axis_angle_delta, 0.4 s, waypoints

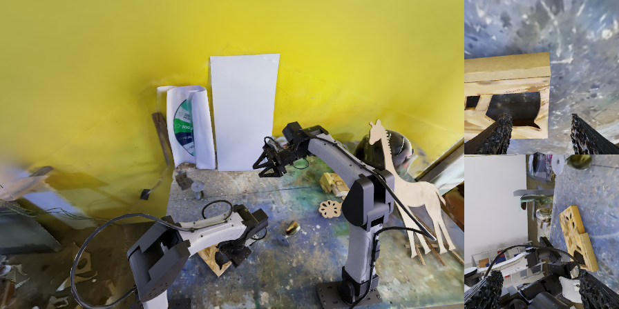R 367 -57 254, -14 89 -42, 4 -42 -91, 64. L 136 70 56, -13 17 -98, -80 -60 0, 50. Camera -59 71 810, 68 -5 -73, -9 -100 -2

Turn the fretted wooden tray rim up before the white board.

right gripper: 6.4
left position: -0.4 0.3 -1.6; rotation: 0.54 0.25 -0.80 0.6; gripper: 5.0
